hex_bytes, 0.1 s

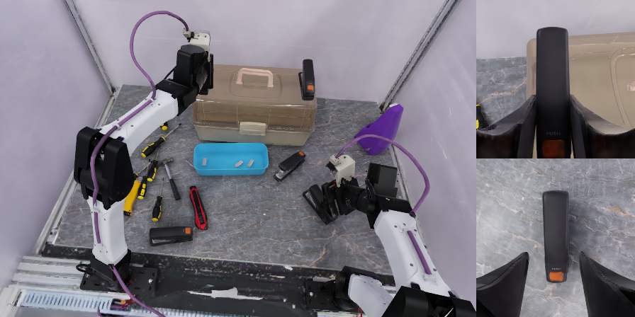R 281 752 358, -37 71 60, 86 1 51, 54. L -99 591 712, 11 32 94, 99 1 -12, 29. Camera 854, 1 83 55, 100 -1 0

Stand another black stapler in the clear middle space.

7CD80982C8017EE80964F800800800800800800534
